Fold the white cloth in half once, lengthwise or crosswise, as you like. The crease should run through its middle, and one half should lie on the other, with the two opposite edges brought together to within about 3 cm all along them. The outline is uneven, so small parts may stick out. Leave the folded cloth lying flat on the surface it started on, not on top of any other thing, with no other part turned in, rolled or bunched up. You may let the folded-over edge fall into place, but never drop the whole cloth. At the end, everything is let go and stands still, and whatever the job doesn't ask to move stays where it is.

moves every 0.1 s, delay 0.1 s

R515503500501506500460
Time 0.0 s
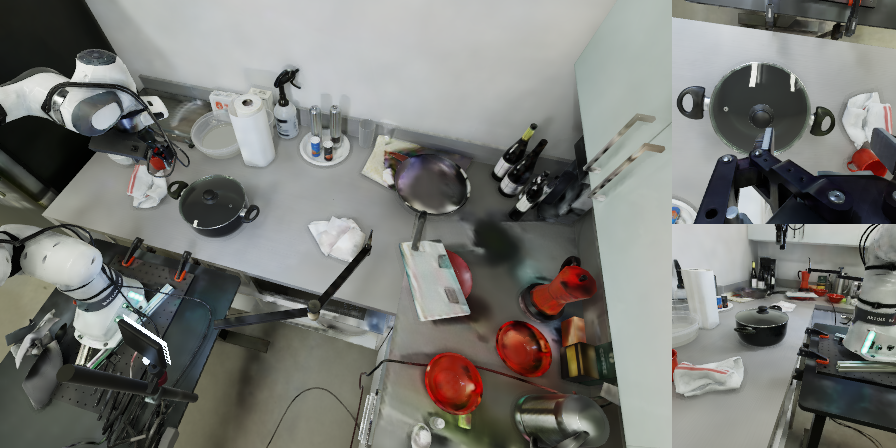C559 R364688410488599500402488513089e325600301

R529506499501513500460
R535507499502515500460
R542508499502518501469
R545508500502520500479
R540507502501518500490
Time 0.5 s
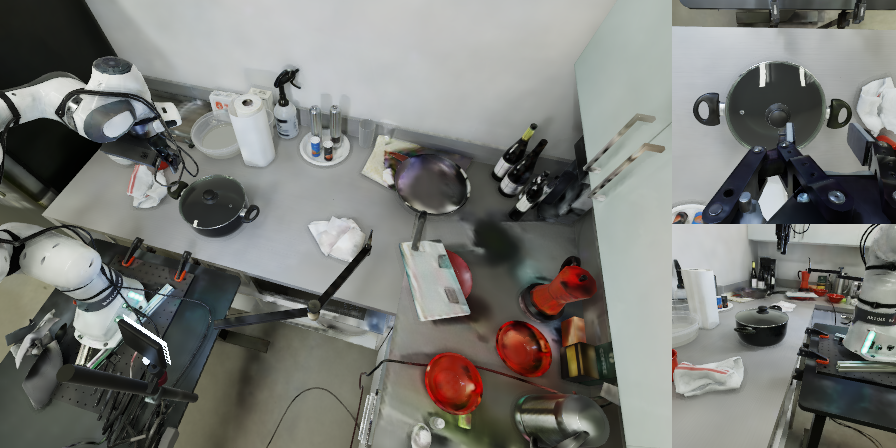C559 R375691409488599505405487529044e325599303

R542507502501519500500
R545507503501520500500
R541506503501518500500
R543507503501519501500
R545508503502521501500
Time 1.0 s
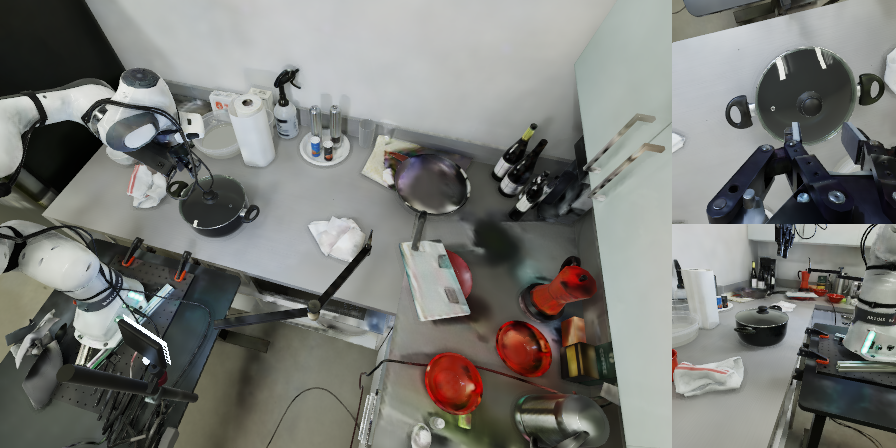C559 R388693408489599509413486547044e327597308

R540507504502519501500
R542508504502520501500
R543508505502521501500
R539507505502519501500
R541509505502519502500
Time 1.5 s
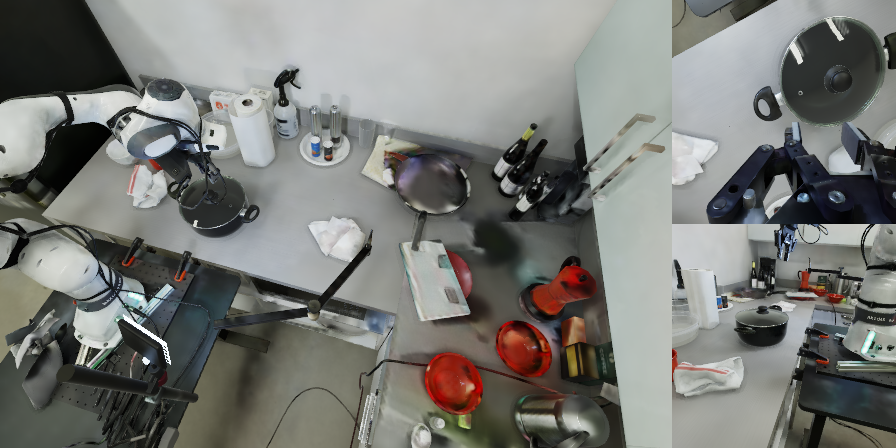C559 R404697408492599513426485566044e330596316

R544510504503521502500
R540509504502519502500
R543510504502520501500
R545511504502521501500
R540509505502518501500
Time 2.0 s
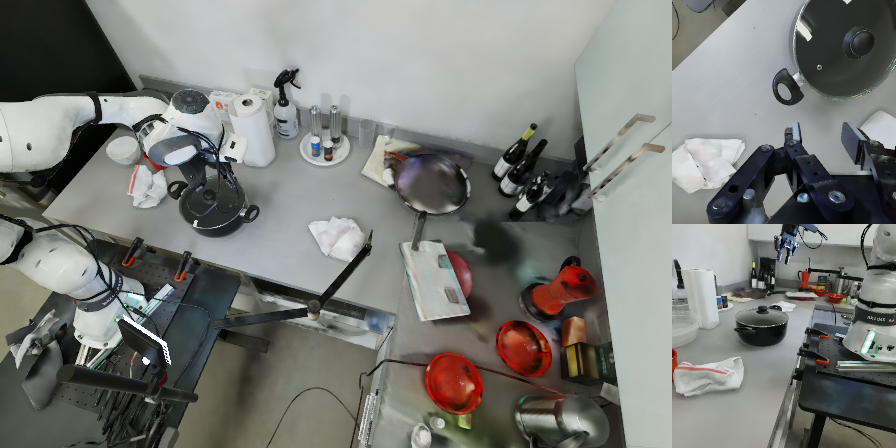C559 R418700408494598518443482581044e335595324

R543511504502519501500
R546512504502521501500
R541511504502519501500
R543513503502520501500
R546514503502521501500
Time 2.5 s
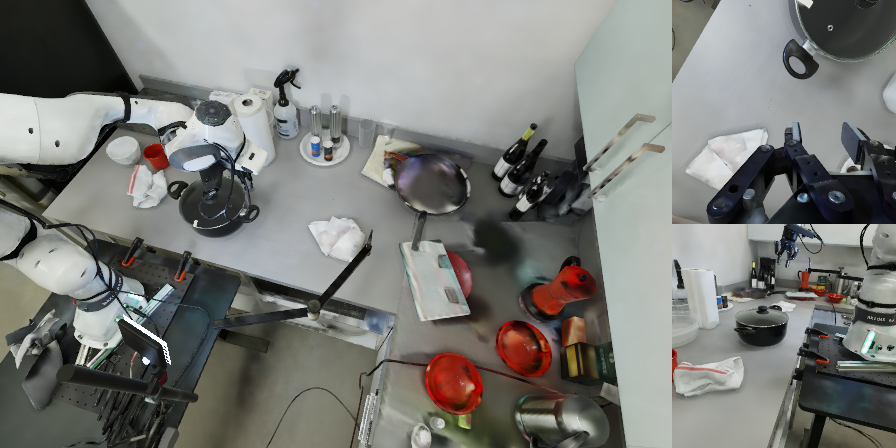C559 R432704408498598521463480591044e341595333

R541513503502518501500
R544514503502518501500
R546516503502518501500
R541514503502516501500
R544516503501517500500
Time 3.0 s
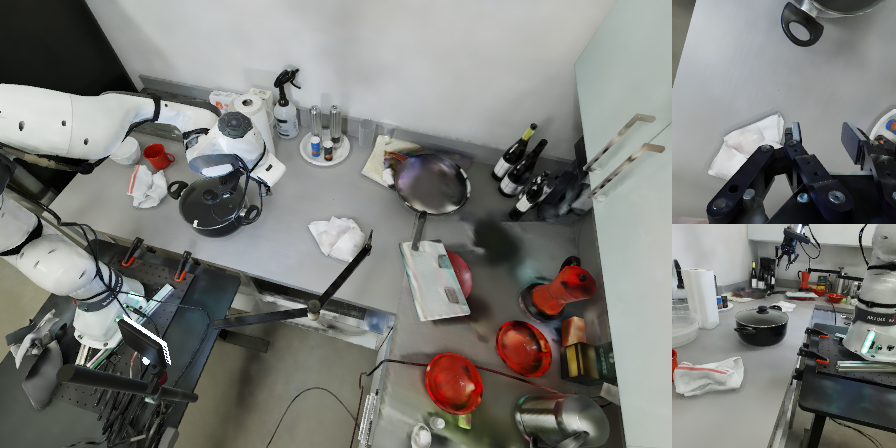C559 R448710408502597524486476596044e349598343

R546517503501518500500
R541515504501516500500
R544517503502516501500
R546519503502517501500
R542517502502515500500
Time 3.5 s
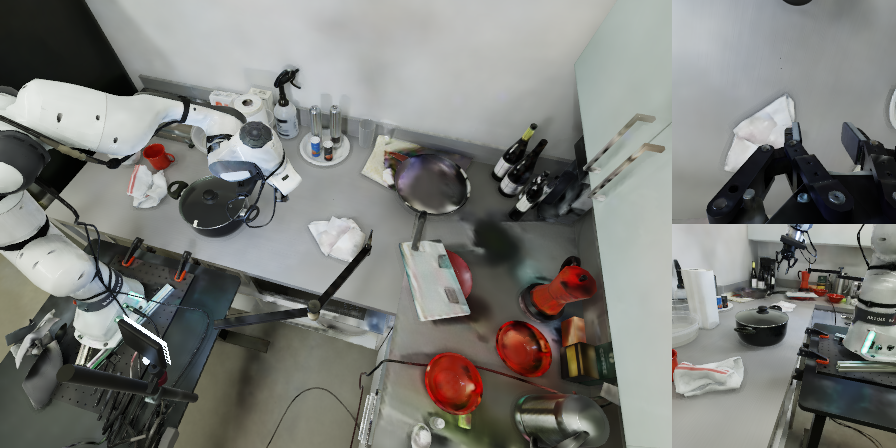C559 R460715408505597525503475597044e356602352

R544519502501516500500
R546520503502517500500
R541517504502516500500
R544519503502516500500
R546521504502517500500
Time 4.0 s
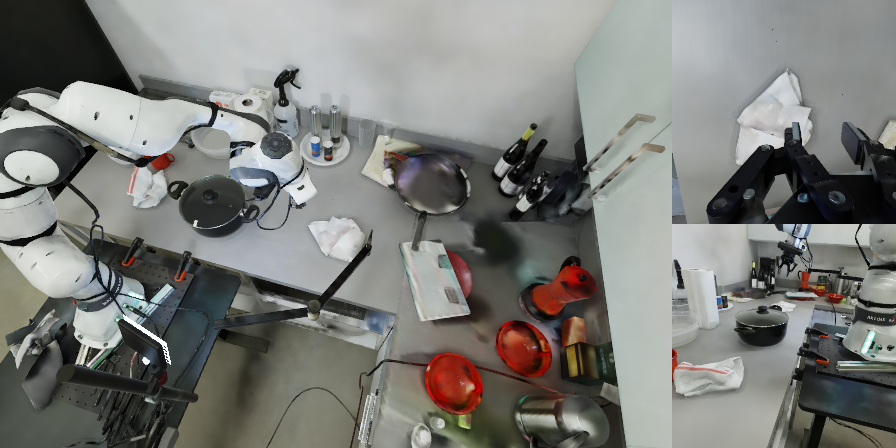C559 R475723407510596525523473594044e365609361

R541519505502516500500
R543521505502516500500
R545522505503517500500
R541519506503515500500
R543521505503516500500
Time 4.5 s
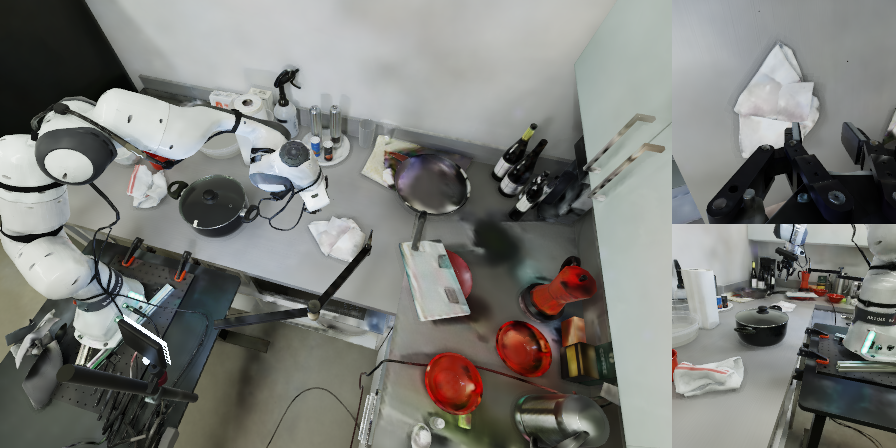C559 R489730406515596524540472587044e373618367

R542521505503516500500
R540520506503515501500
R531515506502511500500
R527513506502510501500
R523510507503509501500
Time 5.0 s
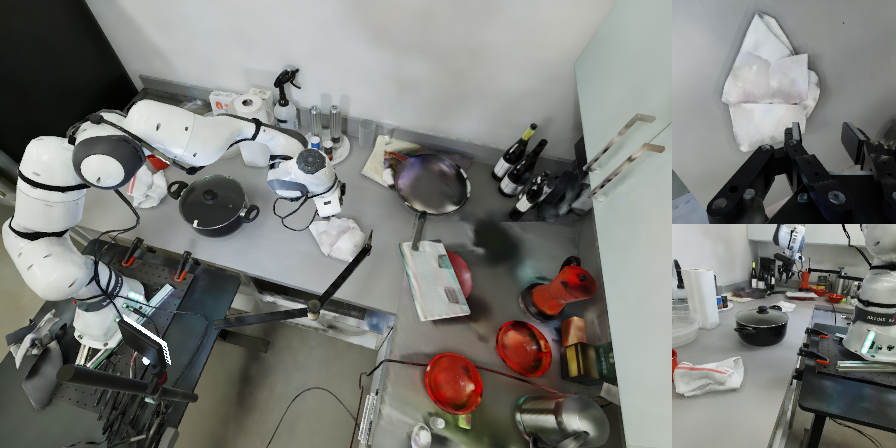C559 R500736406518596522553471580044e381628371

R520508507503508501500
R518508506503507501500
R514507506503506501500
R512507506503506502500
R511506505503505502500
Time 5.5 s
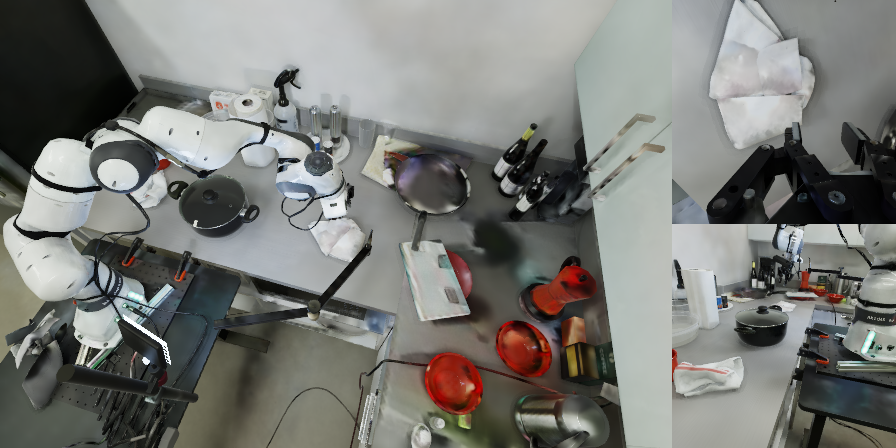C559 R506739406521595522559470575044e384633372

R511505505503505502500
R510505505503505502500
R507504505503504502500
R504503506503503502500
R502502506502502502500
